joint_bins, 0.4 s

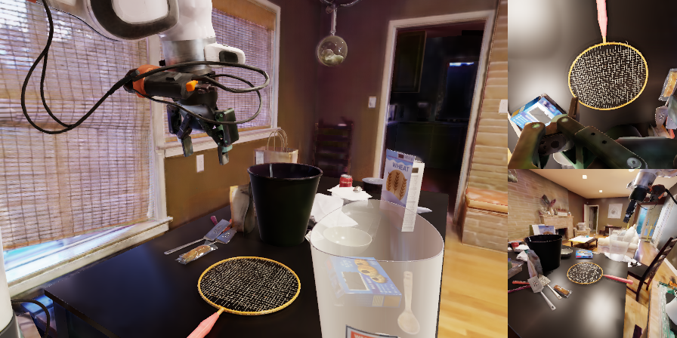R joints -3 -43 -17 -144 -2 114 -25, 365 -115 412, 21 10 -97, -19 98 6, 89. Camera 1 -597 529, 70 68 -22, 70 -72 1

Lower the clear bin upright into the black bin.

125 130 109 128 122 149 105 255
